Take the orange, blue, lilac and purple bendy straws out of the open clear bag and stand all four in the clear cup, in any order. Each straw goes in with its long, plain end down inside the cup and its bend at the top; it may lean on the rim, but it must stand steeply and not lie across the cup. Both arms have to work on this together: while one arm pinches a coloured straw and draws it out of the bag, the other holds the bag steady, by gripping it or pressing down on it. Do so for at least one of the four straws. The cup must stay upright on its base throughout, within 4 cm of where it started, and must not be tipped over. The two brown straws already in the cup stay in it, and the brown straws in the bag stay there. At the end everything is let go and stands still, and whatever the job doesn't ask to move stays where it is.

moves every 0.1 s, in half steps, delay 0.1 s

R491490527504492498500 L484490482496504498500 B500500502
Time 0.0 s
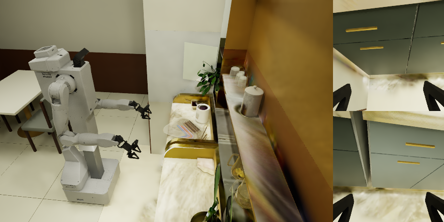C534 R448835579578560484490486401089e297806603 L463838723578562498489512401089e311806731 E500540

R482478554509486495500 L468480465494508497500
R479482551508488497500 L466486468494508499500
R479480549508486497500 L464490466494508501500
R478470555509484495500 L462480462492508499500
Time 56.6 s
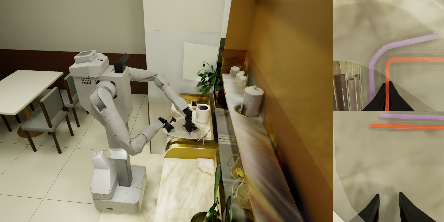C534 R522836659556576534552500415025e441781546 L559836647512597480413500451005e488743734 E500540

R498504500
R498504500
R498504500
R498504500
R498506500
R498504500
R498504500
R498504500
R498504500
R498504500
R498506500 L500490502
R498504500 L502478502498500498496
R498504500 L507460509494500497496
R498506500 L509446513489500495496
R498504500 L523428528483498490496
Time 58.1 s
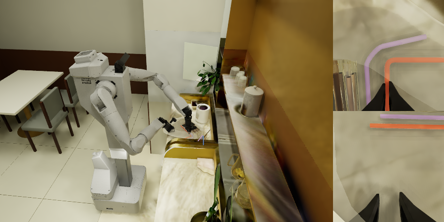C534 R522836659556576534552500415025e441781546 L558831646512597477412500452005e486741738 E500540

R498504500 L528418533478498486496
R498504500 L523416524474498485496
R498504500 L513418505472500485496
R498504500 L505422487470500483496
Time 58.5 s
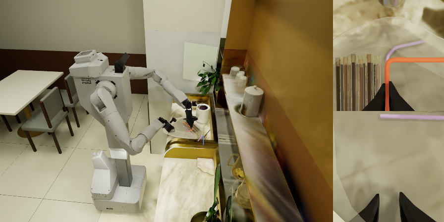C534 R522836659556576534552500415025e441781546 L564811649524588458413500451005e482737750 E500540

R498504500 L502426482470500483496
R498504500 L500430480470500485496
R498504500 L502434484470500485496
R498504500 L504436483472498485496
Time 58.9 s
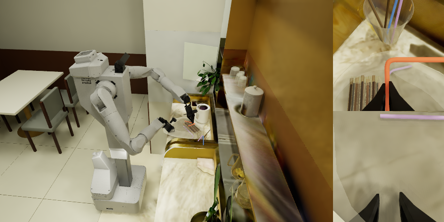C534 R522836659556576534552500415025e441781546 L565797643532574441412500452005e478736756 E500540

R498504500 L506438483472498485496
R498504500 L501464490483500492496
R498504500 L496494500
R498506500 L496506504
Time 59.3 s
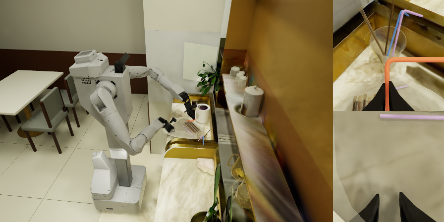C534 R522836659556576534552500415025e441781546 L566788640538564433413500451005e476736759 E500540

R498504500 L498506502
R498504500
R498504500
R498504500
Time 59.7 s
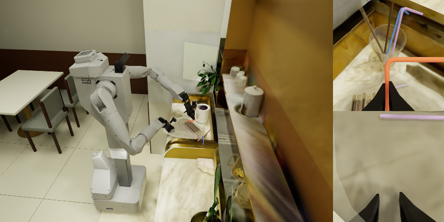C534 R522836659556576534552500415025e441781546 L566789640538564433413500451005e476737758 E500540

R498504500
R498504500
R498504500
R498504500
R498504500
R498504500
R498504500 L512472481493500495496
R498506500 L522444459485500492496
R498504500 L532428442478502486496
R498504500 L533430432476502484496
R498504500 L532438426474502485496
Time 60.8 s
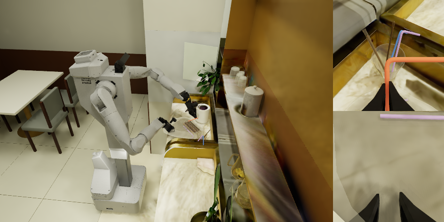C534 R522836659556576534552500415025e441781546 L571778633542552425413501451005e478738755 E500540

R498504500 L536442424470502483496
R498504500 L534458426468500483496e514546446
R498504500 L529474430470500485496e510552443
R498504500 L511500451481502492496
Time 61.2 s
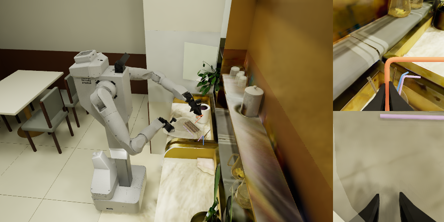C534 R522836659556576534552500415025e441781546 L580764619548527417413501450005e481743746 E500540

R498504500 L513510450481502490496
R498504500 L528496443470502483496
R498506500 L529522455468500483496
R498504500 L509556457472502485496
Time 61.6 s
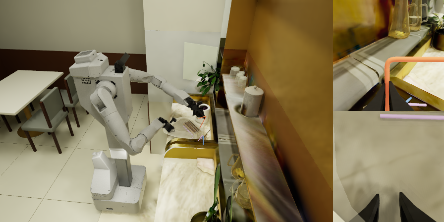C534 R522836659556576534552500415025e441781546 L586764611549506413413501451005e482751737 E500540

R498504500 L494584481485500492496
R498506500 L488592497494500499496
R498504500 L490560505e480538484
R498504500 L499548508498500498496e482534484
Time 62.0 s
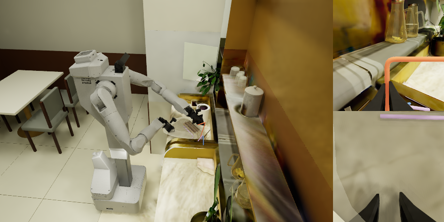C534 R522836659556576534552500415025e441781546 L582780608548498412412500452005e479760730 E500540

R498504500 L498548504
R498506500 L496550500
R498504500 L492540497
R498506500 L492534497
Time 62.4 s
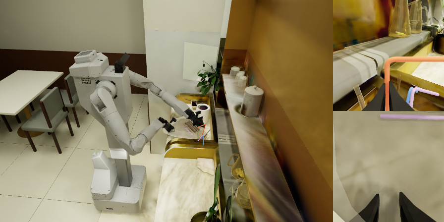C534 R522836659556576534552500415025e441781546 L584788611549497413413500451005e477764728 E500540

R498504500 L496526498
R498504500 L498520500
R498504500 L496512498
R498504500 L496512496
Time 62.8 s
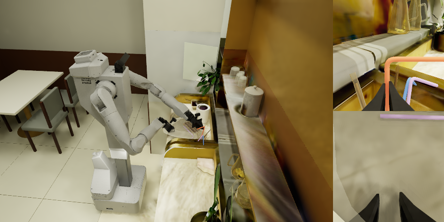C534 R522836659556576534552500415025e441781546 L583791612549497413413500451005e476765727 E500540

R498504500 L496514496
R498504500 L496516496
R498504500 L496518498
R498504500 L496512496
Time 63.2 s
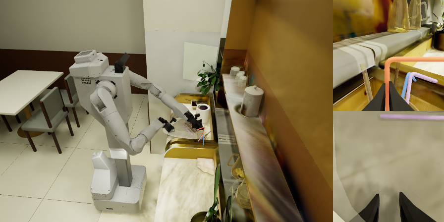C534 R522836659556576534552500415025e441781546 L583794612549497413413500451005e476766727 E500540

R498504500 L496506496
R498504500 L497502494
R498506500 L497500494
R498504500 L498500496
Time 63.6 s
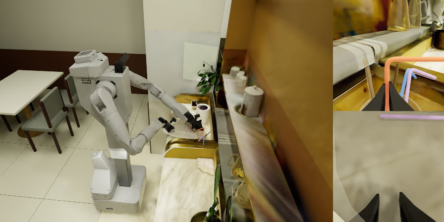C534 R522836659556576534552500415025e441781546 L583795612549497413413501451005e476766726 E500540

R498504500 L498500496
R498504500
R498504500
R498504500
R498504500
R498504500
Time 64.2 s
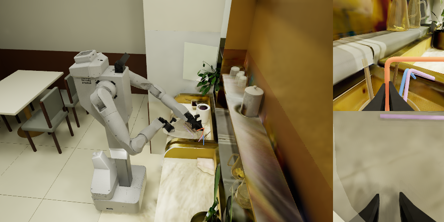C534 R522836659556576534552500415025e441781546 L583795612549497413413501451005e476766726 E500540

R498504500
R498506500
R498504500
R498504500 L500500500498500500514
R498506500 L500500500498500500512
R498504500 L500502498500498500509
R498504500
R498504500
